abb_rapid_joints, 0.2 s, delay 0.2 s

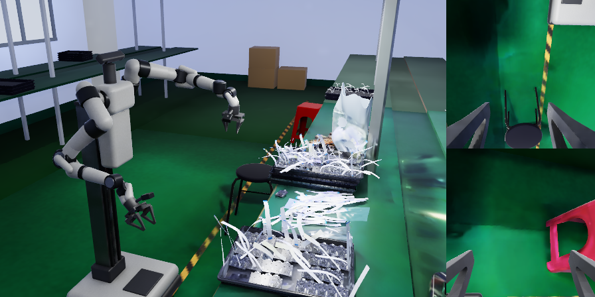R joints 48 28 16 -137 6 36 -3, 379 -306 -52, 75 -12 -65, 3 -98 21, 89. L joints -64 47 -52 -88 -13 28 -92, 558 247 228, -9 0 -100, -100 -2 9, 54. Torso joints 695. Base. Camera 1215 -1604 846, -33 88 -34, 93 36 0
T_ROB_R: MoveAbsJ [48.1,28.2,15.8,-136.9,5.6,36.1,-3.1], vmax, fine, tool0;
T_ROB_R: g_MoveTo 89.4;
T_ROB_L: MoveAbsJ [-63.5,47.2,-51.7,-88.0,-13.3,28.4,-91.9], vmax, fine, tool0;
T_ROB_L: g_MoveTo 53.9;
Set_torso [695.3];
Set_base [0.0,0.0,0.0];

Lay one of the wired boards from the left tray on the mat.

T_ROB_R: g_MoveTo 89.2;
T_ROB_L: g_MoveTo 54.4;
Set_base [19.8,-2.1,0.0];
